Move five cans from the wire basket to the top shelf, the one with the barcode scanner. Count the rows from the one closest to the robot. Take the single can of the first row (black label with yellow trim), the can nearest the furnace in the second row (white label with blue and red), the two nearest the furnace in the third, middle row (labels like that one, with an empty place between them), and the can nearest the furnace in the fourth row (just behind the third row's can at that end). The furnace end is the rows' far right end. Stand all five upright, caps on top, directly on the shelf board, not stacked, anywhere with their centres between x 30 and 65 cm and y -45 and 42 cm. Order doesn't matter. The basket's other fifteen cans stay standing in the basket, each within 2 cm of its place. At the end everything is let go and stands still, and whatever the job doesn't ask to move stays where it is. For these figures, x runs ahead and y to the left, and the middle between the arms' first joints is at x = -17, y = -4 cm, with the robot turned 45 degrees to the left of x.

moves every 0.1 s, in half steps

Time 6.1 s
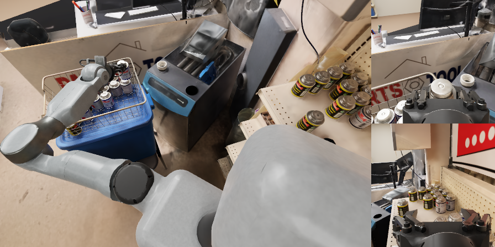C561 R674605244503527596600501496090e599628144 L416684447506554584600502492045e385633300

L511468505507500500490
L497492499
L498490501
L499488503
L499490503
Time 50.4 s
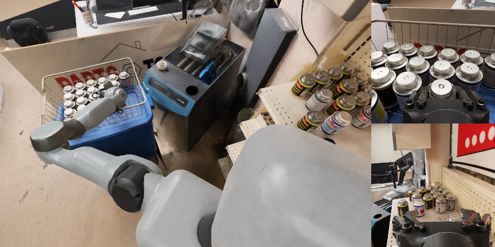C561 R674605244503527596600501496090e599628144 L382729432449563559580510560044e390645310

L500502500500500500487
L500502500500500500486
L499502498500500500486
L500472500
L503444501
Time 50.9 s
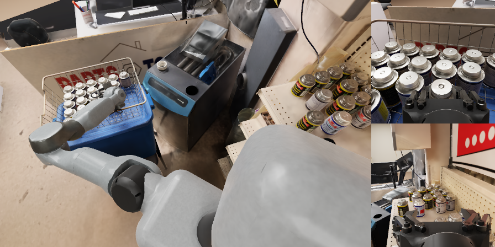C561 R674605244503527596600501496090e599628144 L381727431449564557580511560044e390646309

L509408511
L511386517
L509380521
L507380522
L514382522520500501490
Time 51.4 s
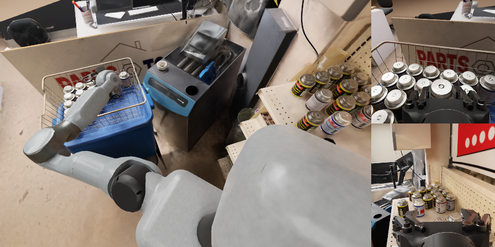C561 R674605244503527596600501496090e599628144 L382701433448562559579510560044e389648305

L522382522537500502490
L519432511524502501490
L512472507507502500490
L505486504
L503488505
